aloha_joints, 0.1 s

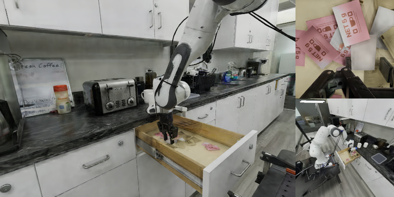R joints -2 43 1 -112 -12 153 -79, 588 -28 -138, -4 -10 -99, -100 6 3, 49. Camera 88 477 248, 78 -59 -21, -61 -79 -5
[-0.034, 0.751, 0.010, -1.956, -0.203, 2.672, -1.378, 0.56]

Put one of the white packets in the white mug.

[-0.059, 0.776, 0.029, -1.935, -0.198, 2.669, -1.416, 0.57]
